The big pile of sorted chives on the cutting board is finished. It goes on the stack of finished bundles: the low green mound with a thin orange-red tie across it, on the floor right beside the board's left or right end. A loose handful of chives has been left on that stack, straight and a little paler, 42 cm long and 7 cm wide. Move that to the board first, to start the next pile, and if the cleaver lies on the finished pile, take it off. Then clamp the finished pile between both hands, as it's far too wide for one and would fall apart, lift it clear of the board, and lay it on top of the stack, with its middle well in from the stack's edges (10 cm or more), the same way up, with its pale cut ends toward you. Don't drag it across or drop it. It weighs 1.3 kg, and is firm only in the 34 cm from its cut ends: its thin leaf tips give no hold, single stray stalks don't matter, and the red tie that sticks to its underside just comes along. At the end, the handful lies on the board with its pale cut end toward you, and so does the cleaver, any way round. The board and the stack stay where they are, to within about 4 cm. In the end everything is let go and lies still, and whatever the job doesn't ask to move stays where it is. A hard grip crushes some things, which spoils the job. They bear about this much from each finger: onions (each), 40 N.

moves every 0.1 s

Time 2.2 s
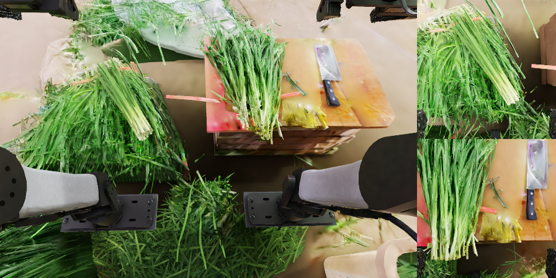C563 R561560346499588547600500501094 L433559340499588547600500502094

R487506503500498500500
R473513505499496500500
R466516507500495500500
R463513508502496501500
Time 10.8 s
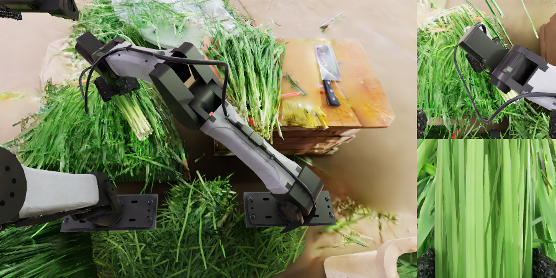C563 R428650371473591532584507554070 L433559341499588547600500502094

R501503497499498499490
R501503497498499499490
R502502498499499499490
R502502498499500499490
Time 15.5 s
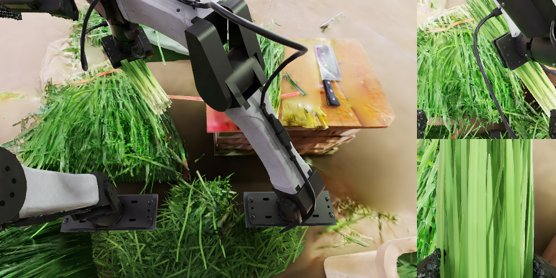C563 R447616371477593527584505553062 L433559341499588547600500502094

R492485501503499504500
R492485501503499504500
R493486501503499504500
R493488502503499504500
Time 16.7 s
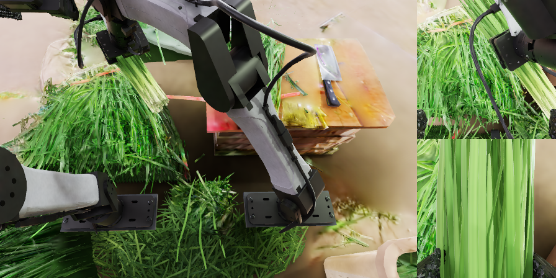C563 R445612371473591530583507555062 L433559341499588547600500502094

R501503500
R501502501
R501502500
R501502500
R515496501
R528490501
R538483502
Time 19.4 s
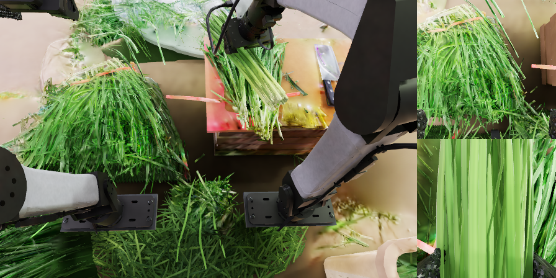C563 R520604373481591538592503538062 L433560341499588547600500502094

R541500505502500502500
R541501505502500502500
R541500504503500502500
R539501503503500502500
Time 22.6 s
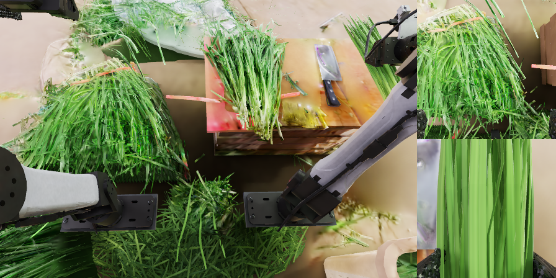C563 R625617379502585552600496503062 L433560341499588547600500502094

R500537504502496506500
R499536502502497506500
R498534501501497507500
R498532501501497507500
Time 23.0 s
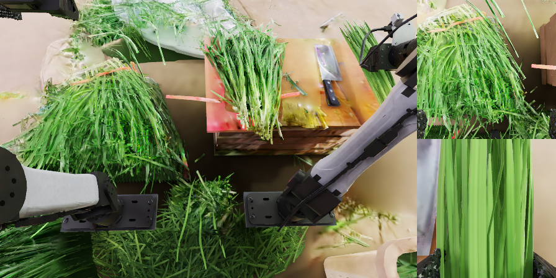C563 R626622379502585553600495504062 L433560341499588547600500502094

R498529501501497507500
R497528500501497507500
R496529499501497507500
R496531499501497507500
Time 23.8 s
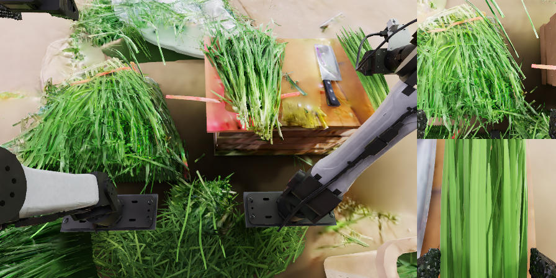C563 R627625381502583555600494504076 L433560341499588547600500502094

R495523497500497507515
R493527492497498509500
R492529490495498509500
R492529489494499509500
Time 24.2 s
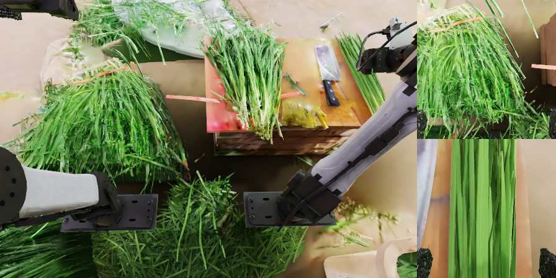C563 R627624382501581558600494506084 L433560341499588547600500502094

R492527490494499507500
R492519492495499506500
R493509495497500504500
R496503496498500502500
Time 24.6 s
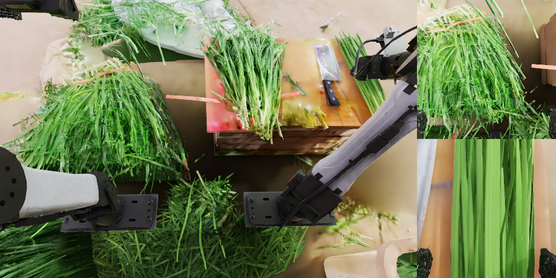C563 R626631380496583555600500507084 L433560341499588547600500502094

R498502497
R499501498
hold
hold
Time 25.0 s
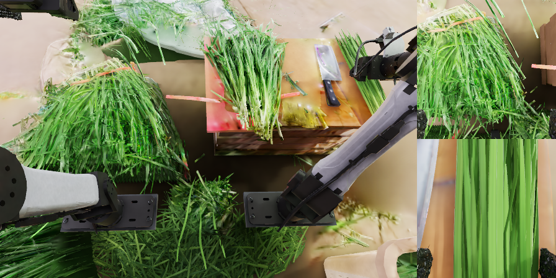C563 R625631380495584554600501507084 L433560341499588547600500502094

hold
hold
R499485500 L509508506503506497500
R497470499 L519516513505513495500
R498469500 L519514513506513495500
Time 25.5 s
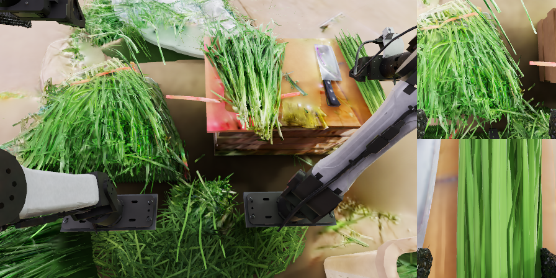C563 R625631379494585553600503507084 L435565341503589545600497498094

R493458501501501502510 L525509518511517494500
R487450500501502504509 L530506522515520493500
R479446500501503509505 L536511524516524491500
R473445501501504513500 L538511527516526490500
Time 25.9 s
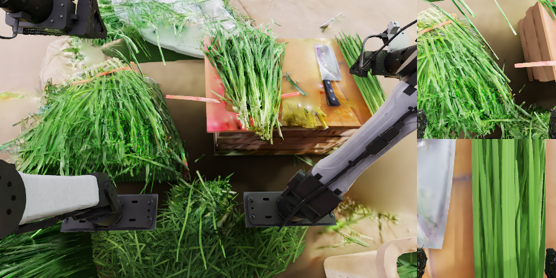C563 R622626377490586550600508506093 L440572345515587547598492485094

R467451500500505516500 L538510529517526490500
R461458498499505518500 L539509530518527489500
R455462497499505519500 L539511530518527489500
R452462498499505519500 L539513530517527489500
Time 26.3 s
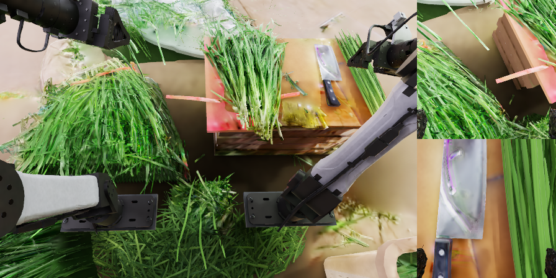C563 R615619375479585548597524500093 L450579352534579551591485462094

R452463499499505519500 L540515530517528489500
R451466498499505520500 L540515529517528488500
R451471496498505521500 L540514528517528488500
R449475494497505522500 L540513527517527488500
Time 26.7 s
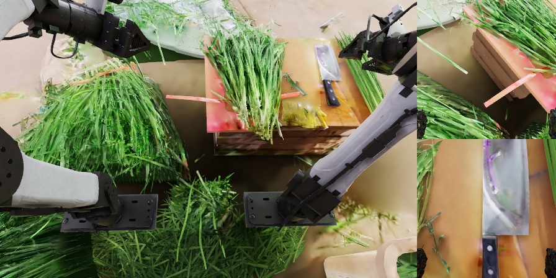C563 R603614375464581547590543495093 L461588360555569547577481439094

R448477493497505522500 L540513525517527488500
R448477493497505522500 L540514524516527487500
R448476493498505521500 L539514523516528487500
R449476494498505521500 L539515521516528487500
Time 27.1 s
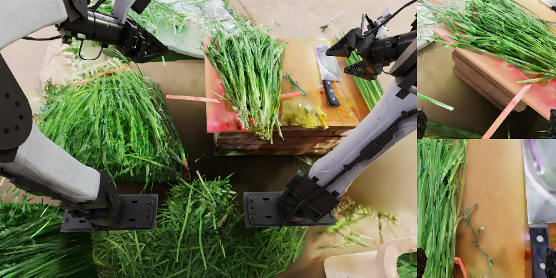C563 R591612372451574545579560488093 L470597368571560538558480421094

R449476494498505521500 L539513520517528487500
R450476495498505521500 L539508522518527486500
R451476495498505521500 L538504524519527486500
R452476495498504521500 L538505523518527485500
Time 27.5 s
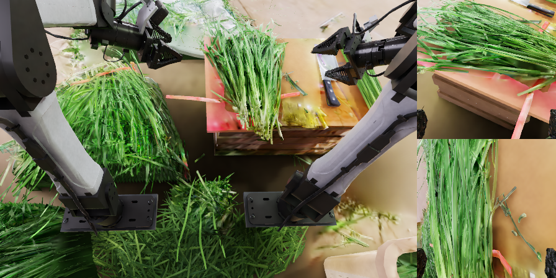C563 R579611370440567544567572482093 L479605374582551526539483410094

R453477497499504521500 L536508519517527485500
R454477497499505521500 L535512514515527485500
R460482499500505519500 L534518508512522487500
R467484501501504517500 L531520502507517488500
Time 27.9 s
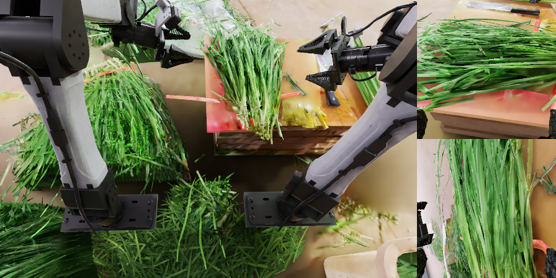C563 R566610367429555543549583474093 L490614382591539511514496401094

R476486504502504513500 L527518497504513490500
R482492504503502509500 L522515500503509492500
R486495504504501505500 L517510502504505493500
R489497504505500502500 L515508502503503494500
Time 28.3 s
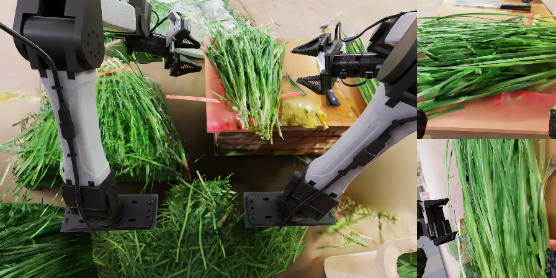C563 R562612366425550544540587471093 L495620382593537505507497400094

R490497504505500501500 L513508501501503494500
R491497504504500501500 L512512497498503494500
R491496504504499501500 L510515495495502495500
R491496504504499500500 L510513494495502495500
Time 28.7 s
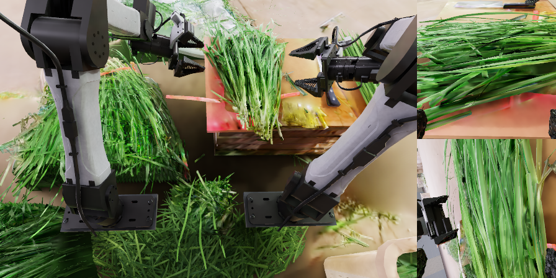C563 R561614366426549546540587472093 L498622384593536506506502400094

R491497504504499501500 L510512493495502495500
R490498503503499501500 L510512493495502495500
R491497503503499501500 L509512492495502496500
R492495503 L507510492495502496500
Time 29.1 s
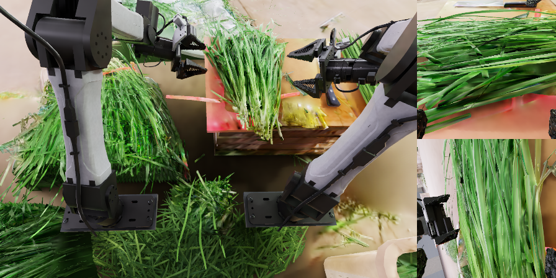C563 R561615367426549546540587473093 L499624384593535507506503400094

R492494502 L505508492495502496500
R492494502 L504507493495502496500
R492494502 L504507492494502496500
R492494502 L504507492494502496500
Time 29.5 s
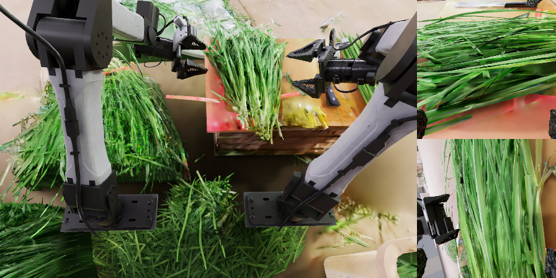C563 R560616367426548546540588473093 L500624384594535507506503400094

R493494502 L504507491494502496500
R496494501 L504505492495502497500
R499494501 L503502494496502497500
R500495500 L502499497
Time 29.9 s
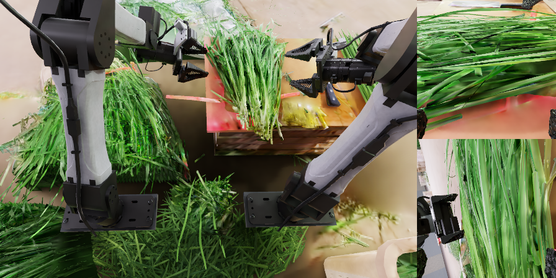C563 R559615367424547546539588474093 L501626382595532504505499400094

R500496500 L501498499
R500497500
hold
hold
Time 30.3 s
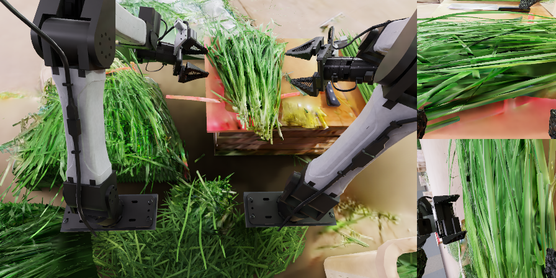C563 R559614367425547546539588475093 L501626382595531503504498400094

hold
R500511500 L500509501
R499521500 L501517501
R499521500 L501517502
R498521501 L502515502
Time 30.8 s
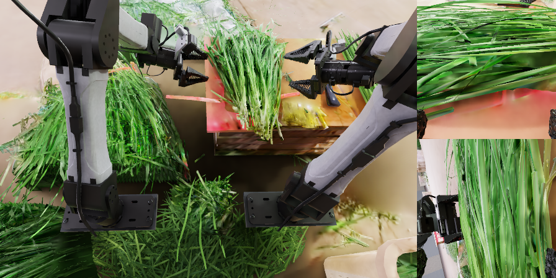C563 R558616367425547547540588476093 L501631381595531502504494400094

R498523502 L504511503504500501500
R493522501 L508507504505500500500
R490520500497500502500 L511507504504500501500
R492516501497500501500 L509505503503499501500
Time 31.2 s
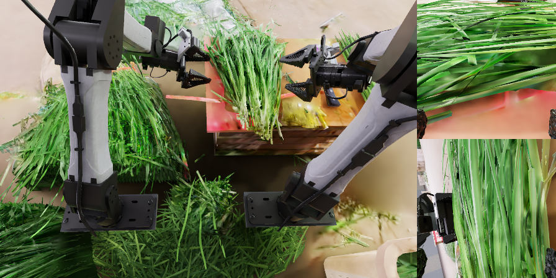C563 R556620366425547547540588476093 L503633381595531501503496400094

R493512502 L508504503
R494509502 L507503503502498501500
R493508501 L506504503502498502500
R493506501 L507504502502498502500
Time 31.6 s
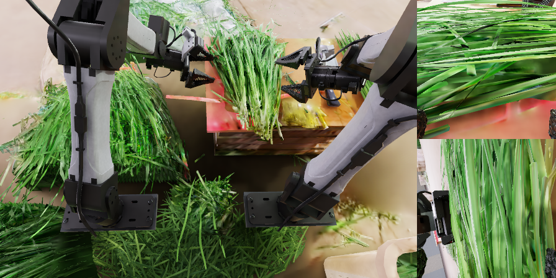C563 R554621366425546546539589475093 L506632382595530501503496400094

R492504501 L508504503502498502500
R490503501 L507504503502498502500
R491503501 L506504503503498503500
R492503500 L505504503504499503500
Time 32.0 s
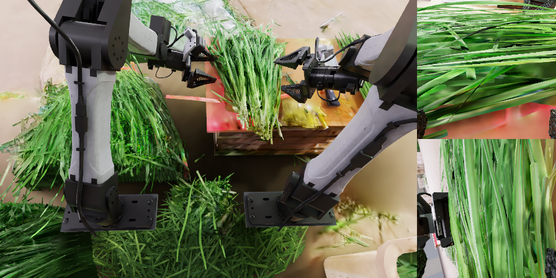C563 R553621367426547548540588475093 L507632382595530501503494400094

R492503500 L505504503504499503500
R493502500 L504504503504499503500
R493503500 L504504503504499503500
R493503500 L504504503504499502500
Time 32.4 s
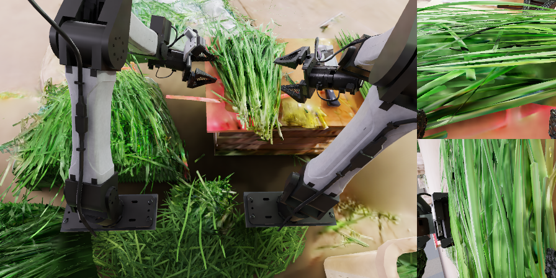C563 R553621367426547548540588474093 L507632382596530501503494400094

R493502500 L503504503504499502500
R494502499 L503503503504499503500
R494502499 L503503503504499503500
R494502499 L503504503504499503500
R494502499 L503504503504499503500
R494502499 L503503503504499503500
R494502499 L503503503504499503500
R494502499 L503503503504499503500
R494502499 L503503503504499503500
R494502499 L503503503504499503500
R494502499 L503503503504499503500
R500504499 L498506503504499503500
R504505500 L494508502504499503500
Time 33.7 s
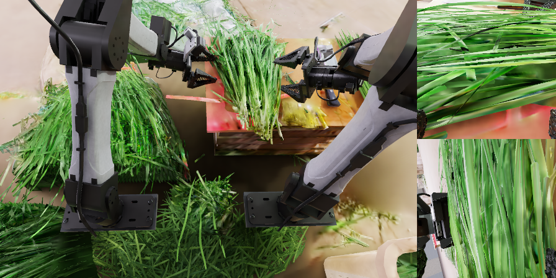C563 R553621367426548548540588474093 L507632382596529502503494400094

R505505500 L492508502504499503500
R505506500 L493509502504499503500
R504507501 L494511502503499503500
R501506501 L497511502503499503500
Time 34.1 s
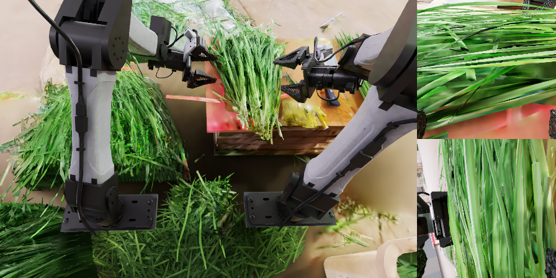C563 R553621367426548547541588475093 L507632382596529502503495400094

R499506501 L500510502502499503500
R498506501 L501510502502499503500
R496506500 L504510502502499503500
R493505500 L506509502502499503500
R493505500 L506509503502499503500
R494505499 L506509503503499503500
R494505499 L506509503503499503500
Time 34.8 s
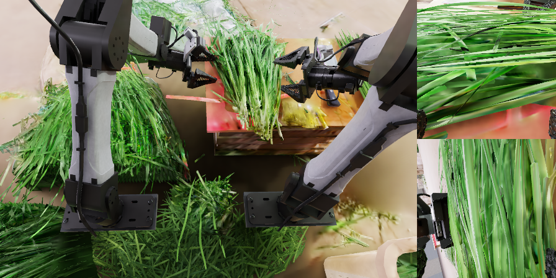C563 R553621367426548548540588474093 L507633382596529502503495400094

R493505499 L506509503503499503500
R493505499 L506509503503499503500
R494505499 L506509503504499503500
R493505499 L506509503504499503500
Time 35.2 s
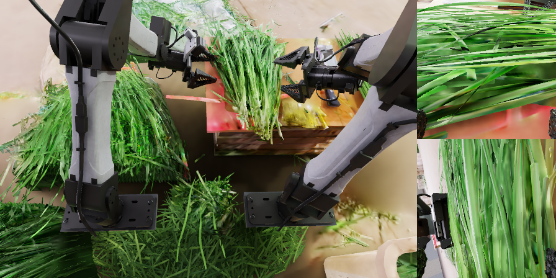C563 R553621367426548548540588474093 L507633382596529502504494400094

R493505499 L506509503504499503500
R494505499 L506509503504499503500
R493505499 L506508503504499504500
R493505499 L506509503504499504500
